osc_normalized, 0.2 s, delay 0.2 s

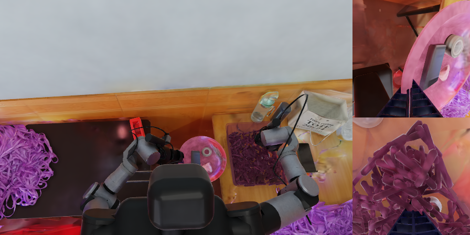R 393 -487 30, 22 -13 -97, -51 -86 0, 0. L 313 -56 81, 5 -56 -83, 7 -82 56, 4. Camera -15 -10 1331, 42 -2 -91, -5 -100 0

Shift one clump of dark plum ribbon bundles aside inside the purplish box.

[-0.027, 0.016, 0.123, 0.000, 0.000, 0.000, 1.00, 0.000, 0.000, 0.000, 0.000, 0.000, 0.000, 1.00]
